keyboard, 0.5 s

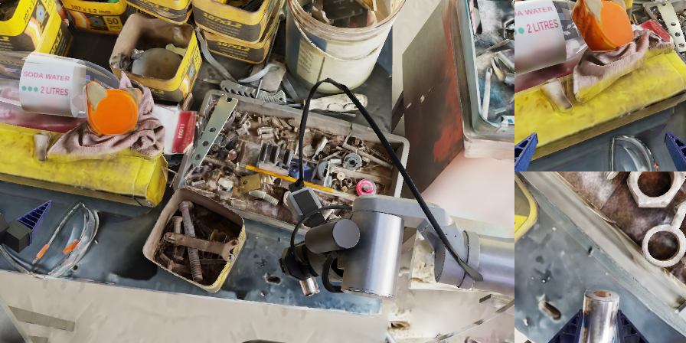R 76 916 179, -28 94 19, 89 18 41, 27. L -365 775 259, 41 58 70, 86 1 -52, 103. Camera 949, 0 94 35, 100 0 0

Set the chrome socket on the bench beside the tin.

R> f7 w1 z11
